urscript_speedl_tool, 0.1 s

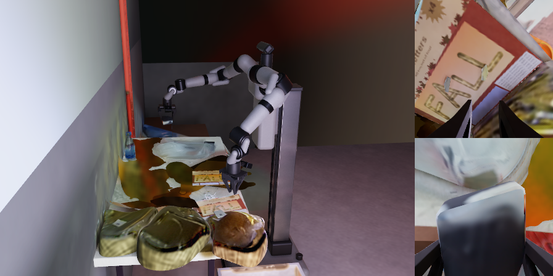R -254 673 2186, -6 100 -1, -98 -6 -18, 66. L 106 728 1354, 0 100 0, 75 0 -67, 23. Camera 840, 0 34 94, 100 0 0

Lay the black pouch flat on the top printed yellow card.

speedl(in_tool([0.020, -0.006, -0.160, 0.03, 0.00, 0.02]), a=5) # right
rq_move(100) # right
speedl(in_tool([0.000, 0.000, 0.000, 0.00, 0.00, 0.00]), a=5) # left
rq_move(185) # left
